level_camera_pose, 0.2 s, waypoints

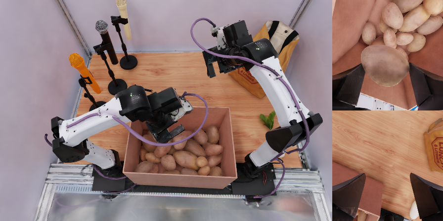R 179 638 532, -22 77 60, 93 -2 37, 91. L -56 691 291, 28 94 17, 48 1 -88, 85. Camera 947, -5 88 48, 100 5 0
R545660383478577560593498537091 L486673323528594517548501412085

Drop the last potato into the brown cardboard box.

R545656387474573564593500538091 L487680322529594517549500413043
